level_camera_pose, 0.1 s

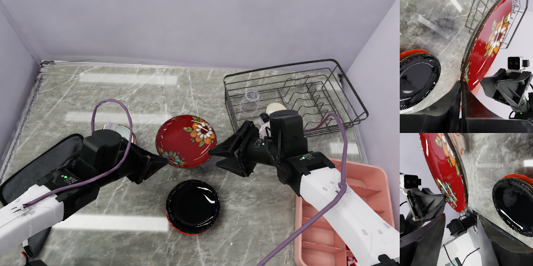R 57 643 302, -72 55 42, 46 83 -30, 44. L -84 655 294, 54 58 60, 39 -81 44, 5. Camera 827, 2 87 49, 100 -2 0
R514661325428555542546583470044 L479664323554558560539419544005

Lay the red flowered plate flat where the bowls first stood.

R511664328429555544546583470044 L479664323554558560539419544000
